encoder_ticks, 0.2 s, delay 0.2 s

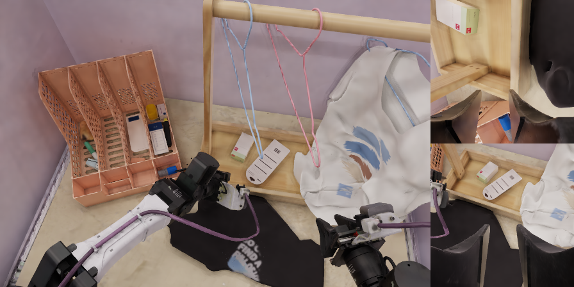R joints 12 56 62 -23 -8 -2, 321 -211 317, 89 34 -30, 35 -94 -1, 35. L joints -31 111 85 -23 4 65, 447 60 113, 51 -39 -77, -83 1 -56, 33. Camera 144 3 912, 46 7 -88, 16 -99 1
2187,2686,2749,1786,1952,2025,35,1693,3315,3013,1784,2090,2784,33

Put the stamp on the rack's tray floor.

2187,2686,2749,1786,1952,2025,36,1770,3303,3055,1627,2081,2666,34
